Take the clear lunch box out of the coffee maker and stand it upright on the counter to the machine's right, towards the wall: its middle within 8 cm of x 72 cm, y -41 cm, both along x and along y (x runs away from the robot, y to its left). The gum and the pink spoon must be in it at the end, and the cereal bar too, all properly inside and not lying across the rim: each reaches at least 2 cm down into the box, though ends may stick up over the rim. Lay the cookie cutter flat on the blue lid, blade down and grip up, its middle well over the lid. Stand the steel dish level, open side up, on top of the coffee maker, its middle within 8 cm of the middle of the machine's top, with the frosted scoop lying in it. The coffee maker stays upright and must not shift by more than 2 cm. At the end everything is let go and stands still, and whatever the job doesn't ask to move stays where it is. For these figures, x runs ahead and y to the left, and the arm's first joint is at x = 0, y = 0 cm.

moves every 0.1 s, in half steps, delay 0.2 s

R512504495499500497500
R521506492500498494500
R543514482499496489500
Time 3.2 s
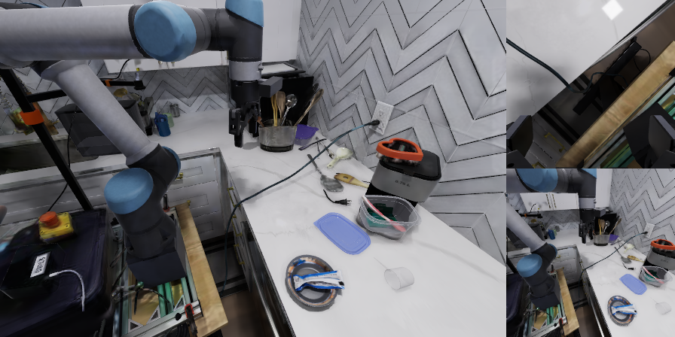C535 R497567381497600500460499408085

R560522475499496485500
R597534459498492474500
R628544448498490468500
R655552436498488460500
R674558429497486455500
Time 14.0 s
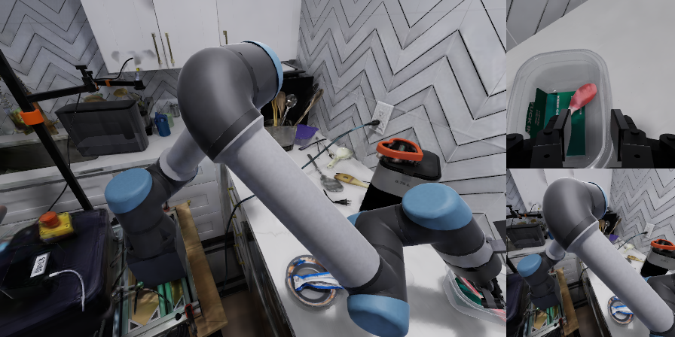C535 R621608305564575484463512408030

R441356647500516534506
R442354649500516534506
R442352649500516534507
R442352649500516534507
R440354651500518534500
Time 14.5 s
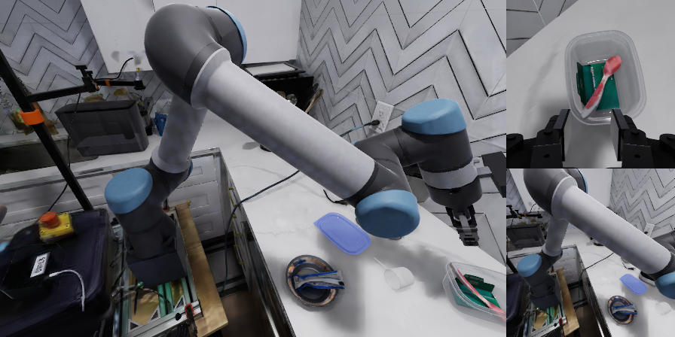C535 R614590324550585480454506411034

R438356655500518534500
R437362660500518534500
R433368664499518535500
R433390665500516534500
R433408665500516534500
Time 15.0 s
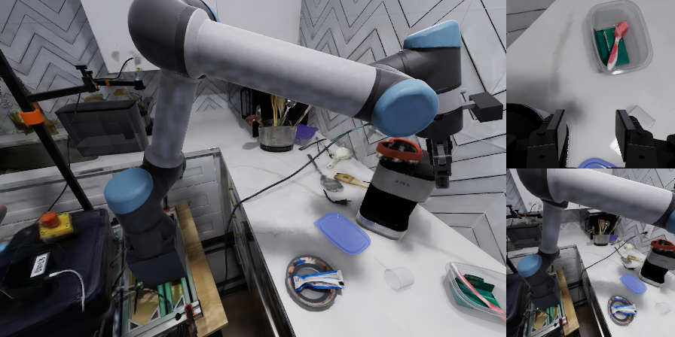C535 R606570346532592477446498416037

R440436644500514527505
R448458624499512523505
R463478585499508516505
R476490555499504510505
R486496531500502506500
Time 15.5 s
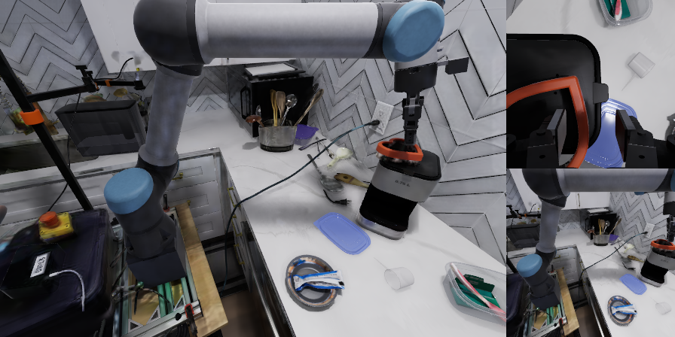C535 R597559367516596475441490420040

R492498518
R494500511
R496500507
R496500505
R497500503
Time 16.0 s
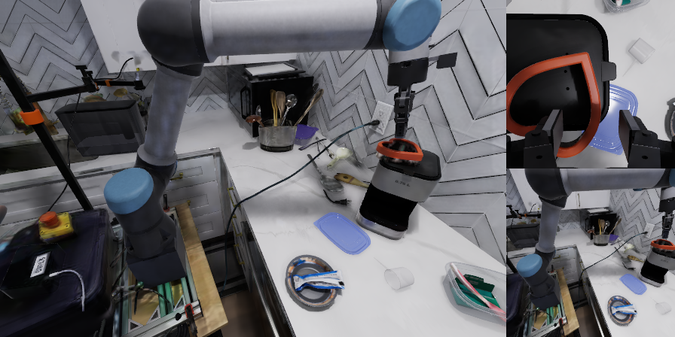C535 R596558371514596475440488421042

hold
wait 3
R500514494499502497500
R500530487499504496500
R500552479500504494494
R503568471500504494494
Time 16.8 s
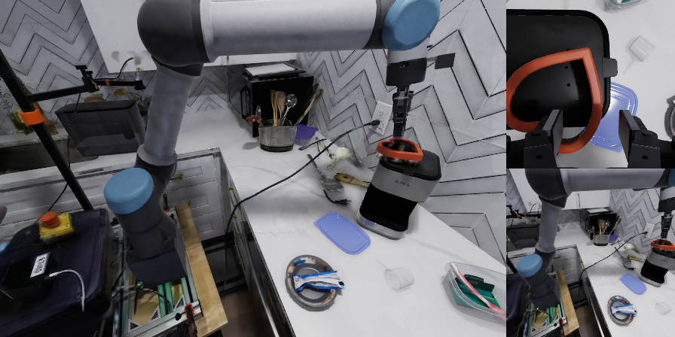C535 R595560371513596475440488421042

R505572470500504494494
R507570473
R507560477
R507550479
R505538483
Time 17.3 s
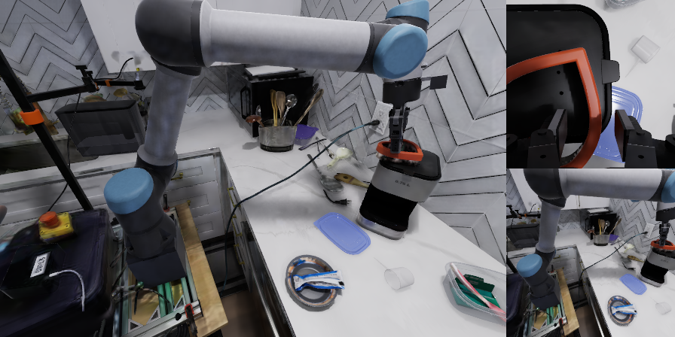C535 R596570368515596475438489422036

R504528487
R503516490500500500464
R502508492500500500464
R502504494500500500464
R502502494
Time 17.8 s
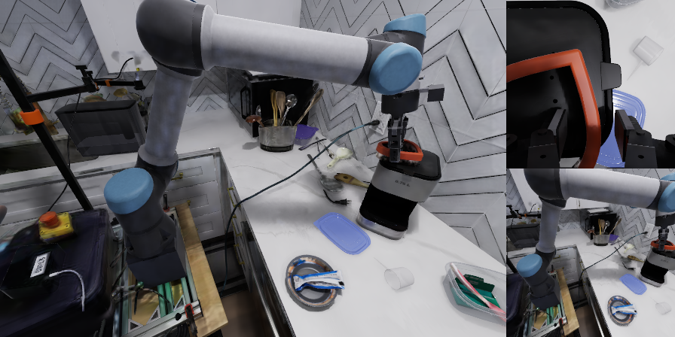C535 R596574367516595475438490422036

R501502496500500500474
R501502496500500500490
R494488494500500500491
R486474491500500500491
R480464490500500500491
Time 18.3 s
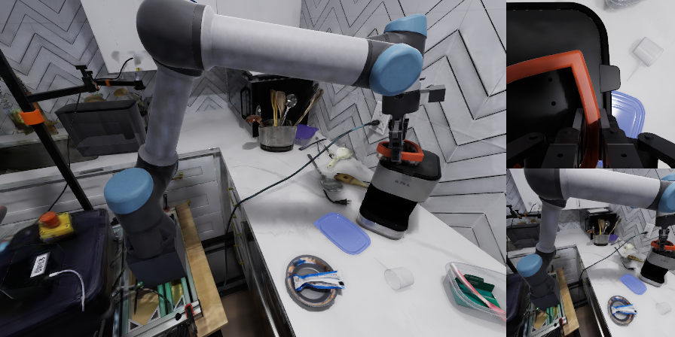C535 R596574366516595475438490422009

R475454488
R480460491
R483470495
R488478498
R492484499
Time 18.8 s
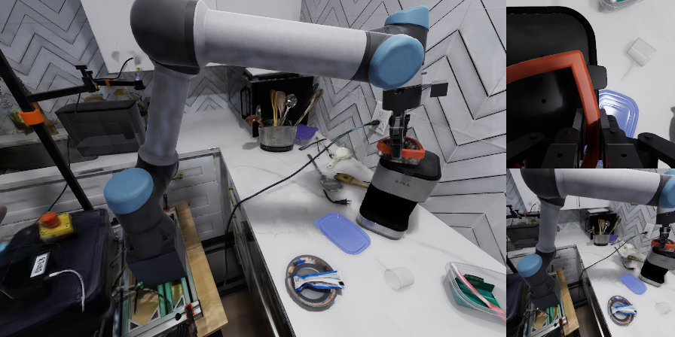C535 R594570365516596475438489422009

R494488500
R495490503
R495492503
R497494501
R497496501
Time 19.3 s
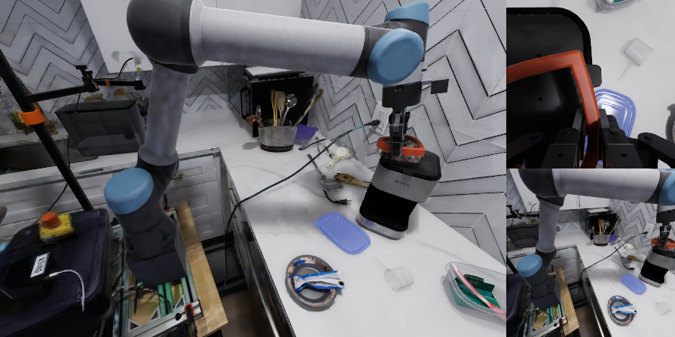C535 R593569364516596475438490422009

hold
hold
hold
hold
hold
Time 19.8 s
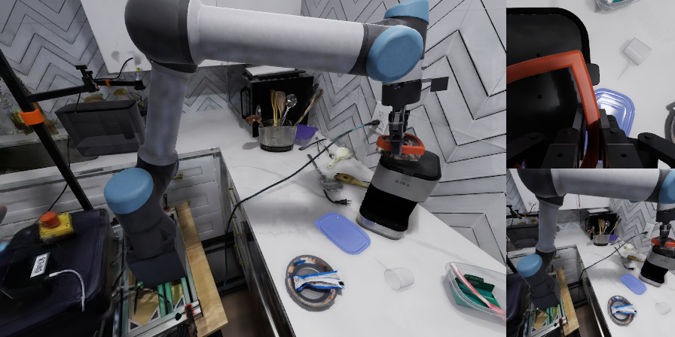C535 R593568364516596475438490422009

R482498490500496500491
R463494478500492500491
R424490455500484500491
R391486432502476501491
R371514417501466503491
R359544409503456503491
R382596421503452503491
R409640436503450503491
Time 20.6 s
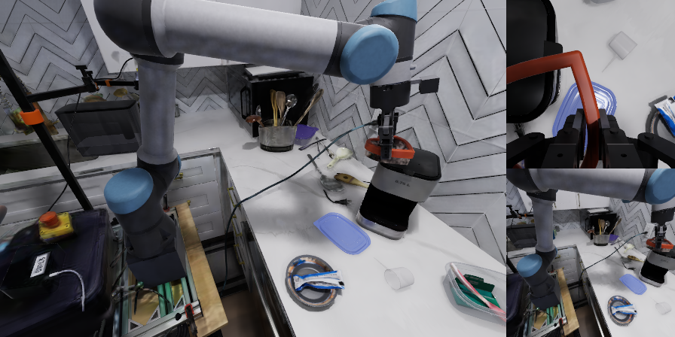C535 R577569355517596478450489414009

R450672459504452501491
R480692477502456501491
R501702490502460501491
R516710497502462501491
R521712500501464503491
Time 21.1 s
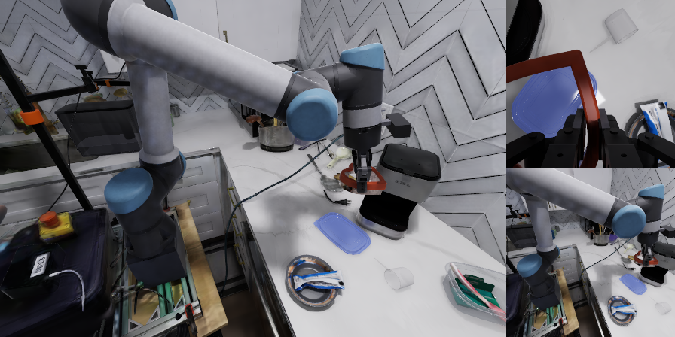C535 R569591349521597484471490405009

R525714502501464503491
R520696502501470503491
R516678501502476501491
R511642499502484501491
R507612498502492501491
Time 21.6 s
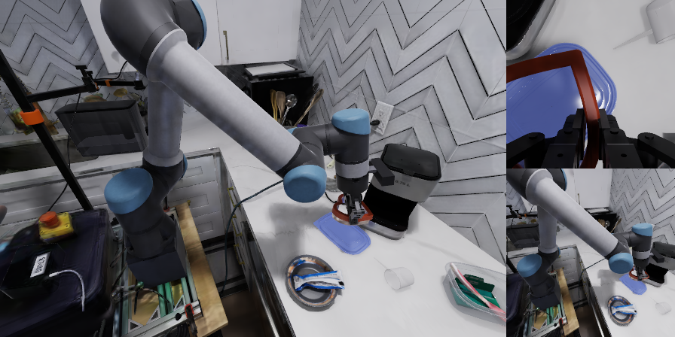C535 R572624350522597489489491401009

R503576497
R501548496
R501530496500500500525
R501520496500500500525
R501514496500500500525
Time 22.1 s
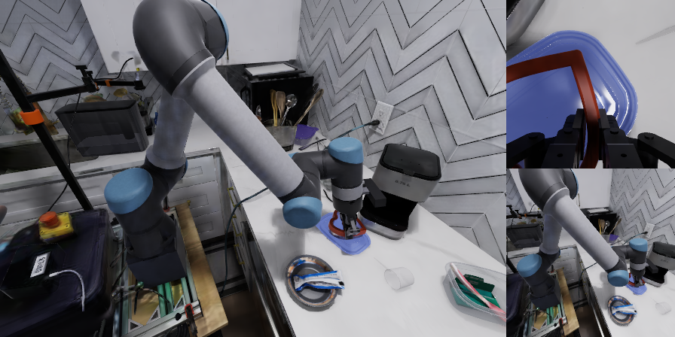C535 R573634350522597490492492401009

R501510498500500500525
R501506498500500500519
R501504498
hold
hold
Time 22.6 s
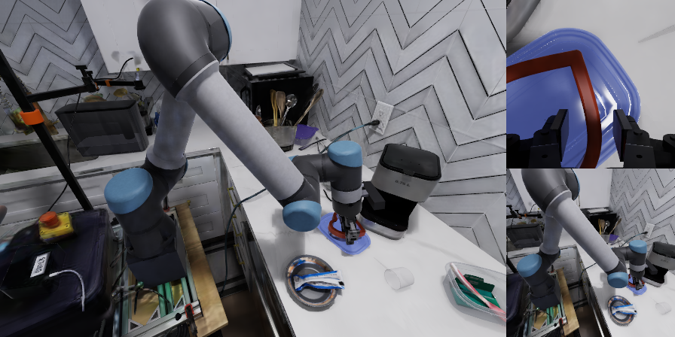C535 R573636350522597490492492401034

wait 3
R495478503
R491460503
R479430502
R467406498
R438410466503500505509
R412422432505500510509
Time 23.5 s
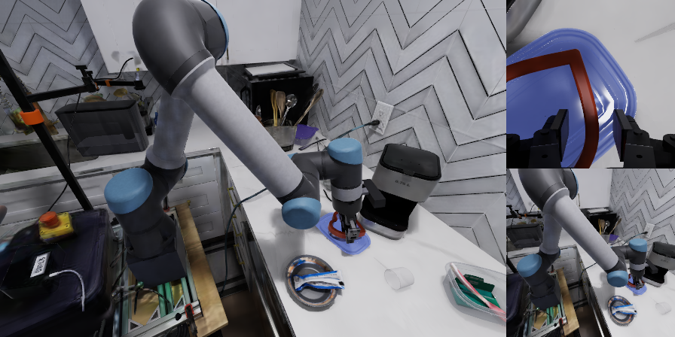C535 R572631350522597490492492401034

R391442400508500513518
R375458379510500516518
R369468370512500516520
R366474367512498516517
R381478380512498514516
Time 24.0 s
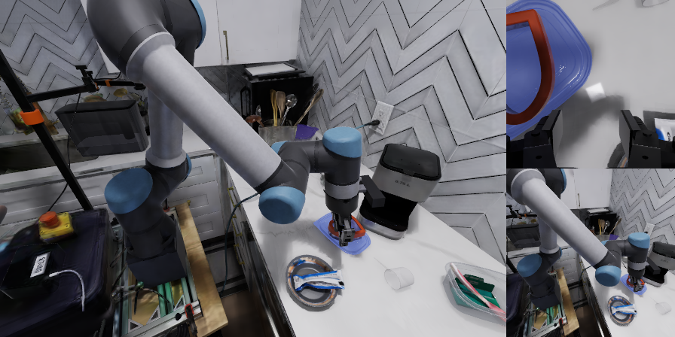C535 R557622337517598493492495400048

R393482395510500514512
R418486420507500511509
R439488441506500508506
R459492464
R475494479
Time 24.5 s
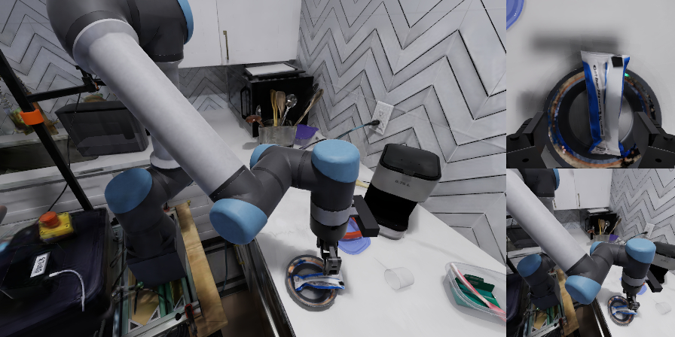C535 R542619321510600498493499400064

R486494491
R492496498
R496496501
R497496501
hold
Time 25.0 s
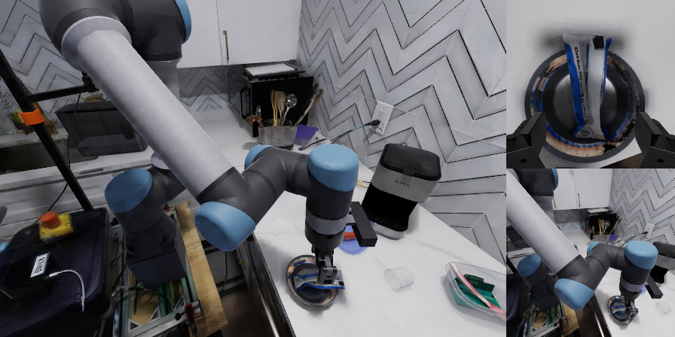C535 R539619318509600499493500400065

hold
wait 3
R504520501
R506538502
R510566503500502500494
R512588502500502500494
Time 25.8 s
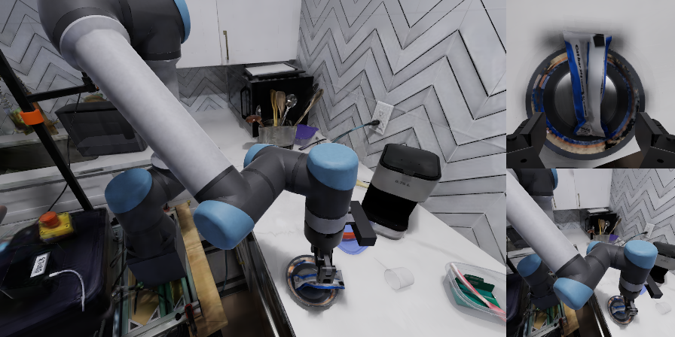C535 R539620318508600500493500400065

R512596502500502500494
R512596502
R508584501
R508574502
R506554502
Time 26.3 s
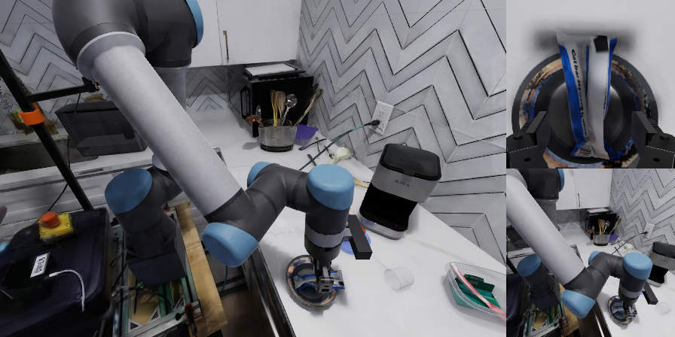C535 R540631318509600500492500400060

R504538501
R502522501500498500460
R501512503498498499460
R501506503498498499460
R501504503
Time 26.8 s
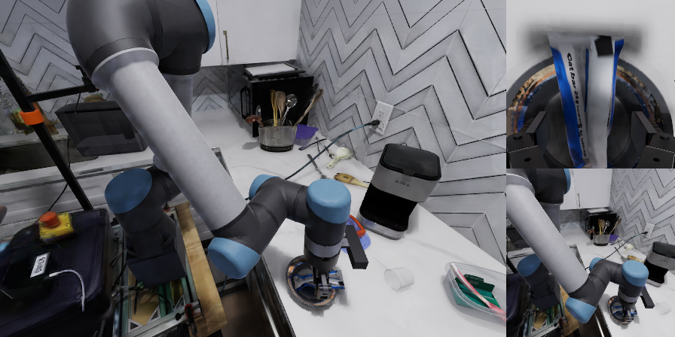C535 R541637318509600500492500400060

R499504502500500500460
R500504500500500500466
R504488499500500500466
R509470499500500500466
R515448499
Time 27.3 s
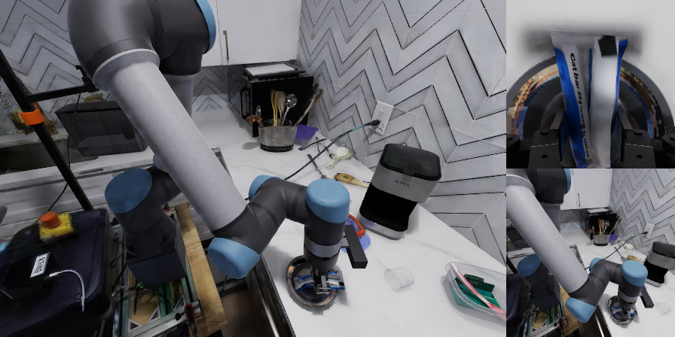C535 R541638318509600499492500400034

R521428498
R522426497
R521428498
R515446499
R511462499
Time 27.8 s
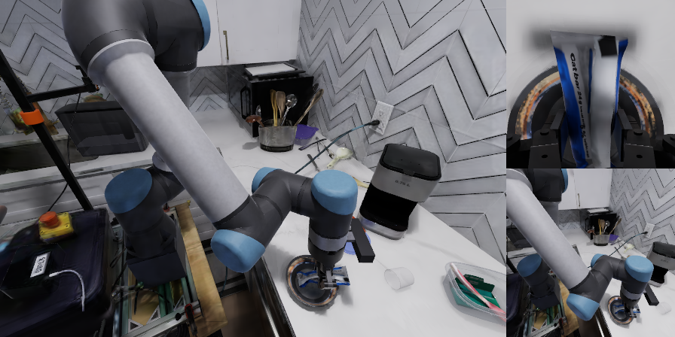C535 R543630318509600499492500400034

R507476498
R504484499
R503490499
R503492499
R503496499
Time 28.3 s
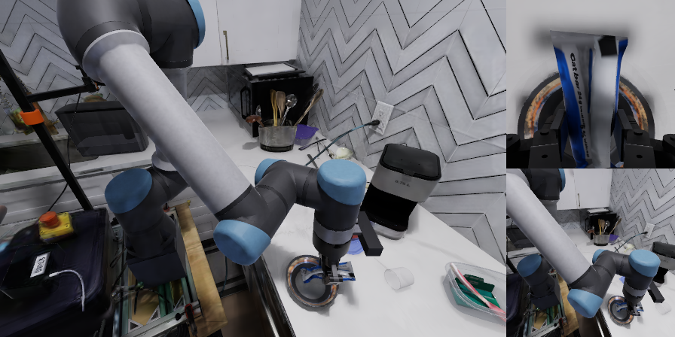C535 R544626318509600499492500400034

hold
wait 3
R511500499
R521498498
R548494494501500498490
R568492492501500496490
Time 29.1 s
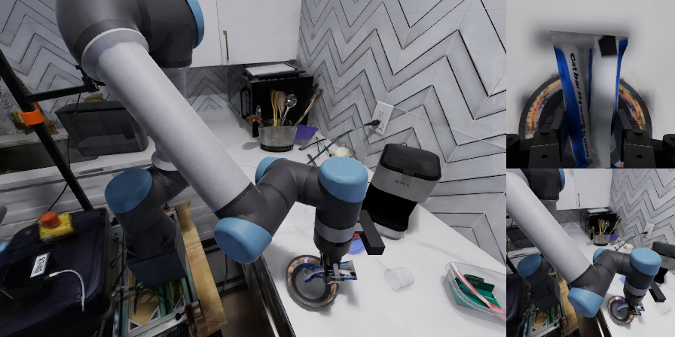C535 R546625318509600499492500400034

R605488487500500494490
R637484485501500492490
R665480481501500490490
R683478478499500489490
R694476478500500487490
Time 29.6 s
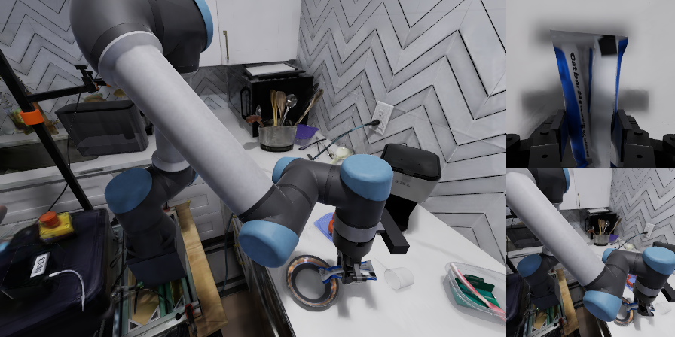C535 R560622316512599499492500400034

R700476479500500487490
R702476478500500487490
R704476479500500487490
R704478479502500488490
R704478479502500488490
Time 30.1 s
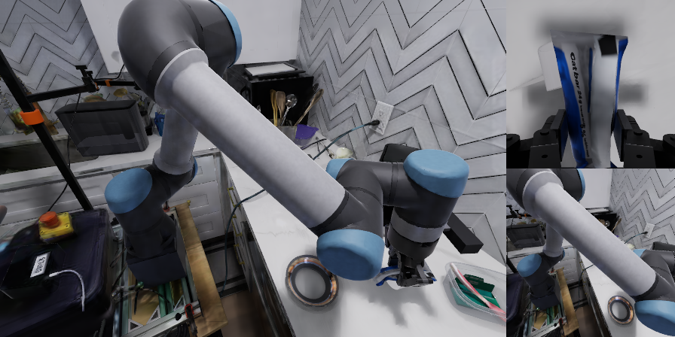C535 R592617312520598498492499400033

R704478479502500488490
R702478478499500489490
R691496479499500489490
R680516482499500489490
R632552487501500492490
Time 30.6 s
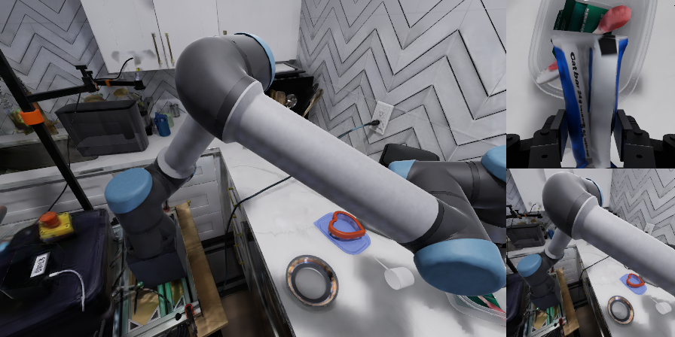C535 R620613308526597498492500400033

R588582492
R549592497
R525592500
R513580500
R506570500
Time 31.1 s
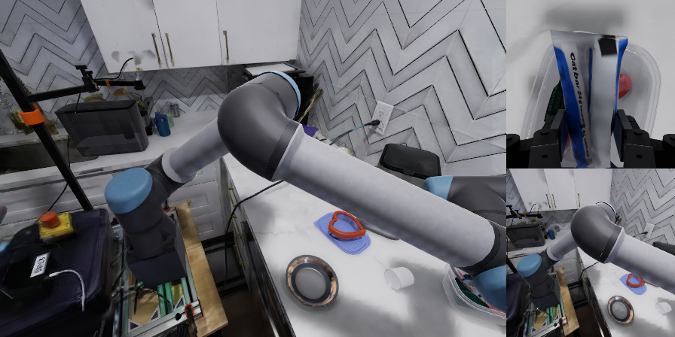C535 R636621306529596498492500400033

R502552501
R502538501
R499530502501500503514
R499524502501500503512
R499520502501500503512
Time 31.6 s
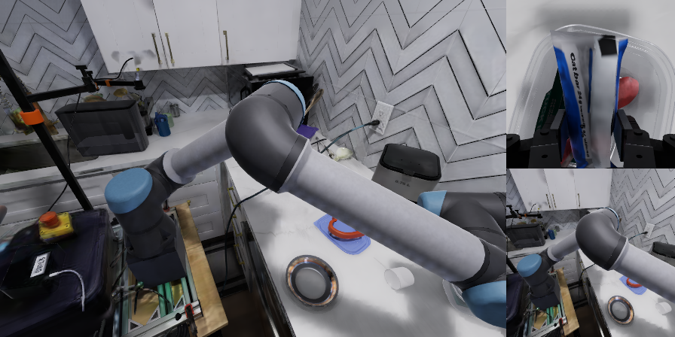C535 R637628306529596498492500400033

R499516502500500500512
R499514502500500500512
R499512502
R497512501
R498510499
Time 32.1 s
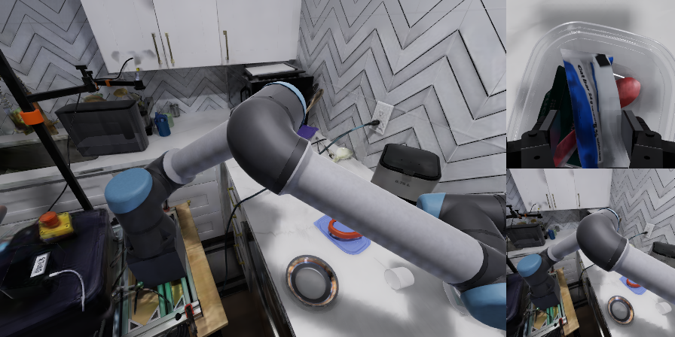C535 R637629307529596498492500400045

R498508499
R498506499
hold
hold
hold
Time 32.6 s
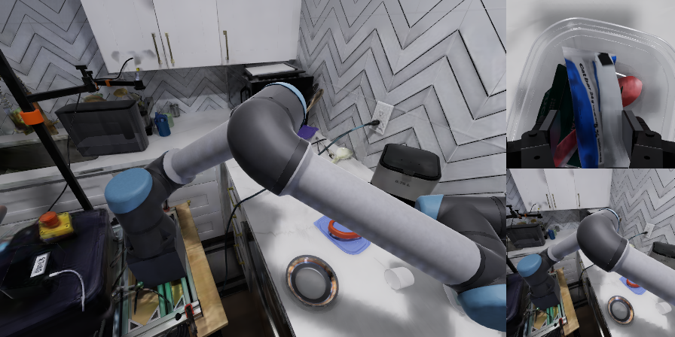C535 R637630307529596498492500400045

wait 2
R496478499
R489458501
R476428503500506500500
R463402505500510500500
R439408514499536502507
R417422524497562503507
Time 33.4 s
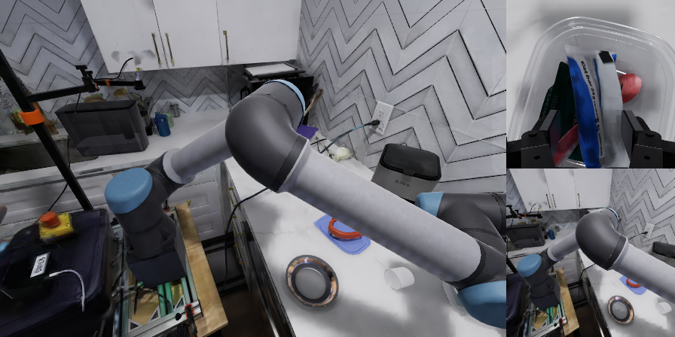C535 R635626307529596498491500400045

R402448532497584503513
R395466540495598503513
R392480543495606503514
R391486547493610502512
R391490547493610502514
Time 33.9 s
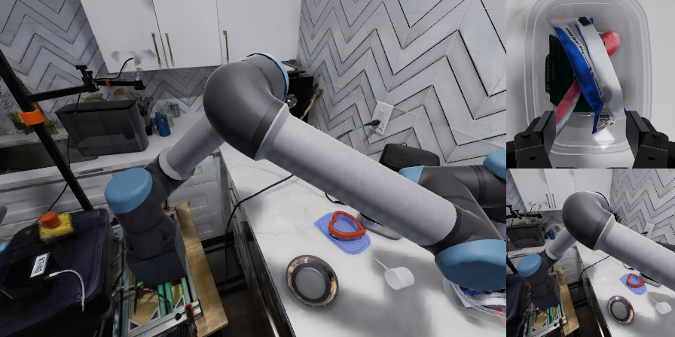C535 R621619312522596485450498413057

R390492549493612502512
R391494547493610502514
R393494548493608502512
R410494541496590501510
R425494533496574501508
